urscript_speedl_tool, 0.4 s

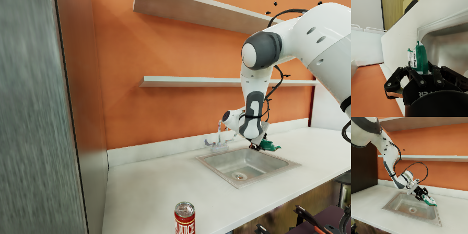R 544 312 843, 79 59 20, -54 81 -25, 56. Camera 513, -1 13 99, 100 4 0

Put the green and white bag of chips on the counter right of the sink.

speedl(in_tool([-0.001, 0.000, 0.001, 0.00, 0.00, 0.00]), a=5)
rq_move(91)
